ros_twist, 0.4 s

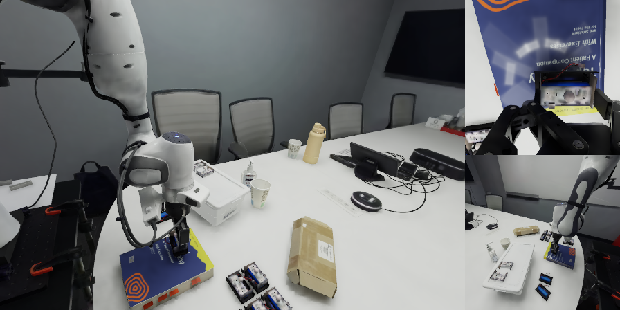R 445 -97 99, -1 0 -100, 8 100 0, 70. Camera 293 -611 664, 47 76 -45, 87 -49 8

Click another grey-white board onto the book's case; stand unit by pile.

twist: {linear: {x: 0.035, y: -0.087, z: 0.058}, angular: {x: 0.01, y: 0.00, z: 0.07}}
gripper: {position: 0.030}
